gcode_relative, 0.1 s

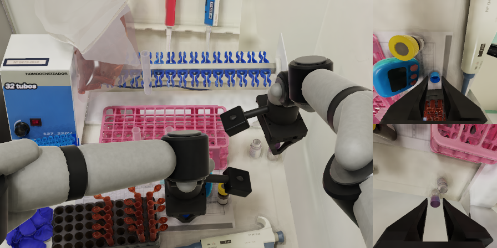R 555 -208 47, 0 0 -100, 99 16 0, 33. L 431 -29 22, 0 -1 -100, -100 1 0, 28. Camera 13 -6 786, 63 -4 -78, -6 -100 0

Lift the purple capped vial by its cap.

T1 G91 G1 X-0.2 Y-0.4 Z-0.8 A0.0 B0.0 C0.0 S12.9
T2 G91 G1 X0.4 Y-0.3 Z0.2 A0.0 B0.0 C0.0 S28.1
